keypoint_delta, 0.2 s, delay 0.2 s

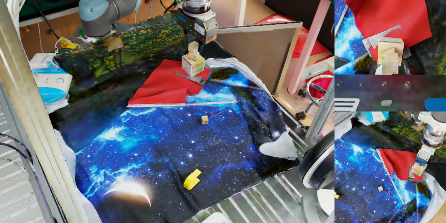R 94 796 1012, 0 100 0, -63 0 78, 49. Camera 930, 0 75 66, 100 0 0

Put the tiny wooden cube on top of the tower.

R508474429516499509485499490
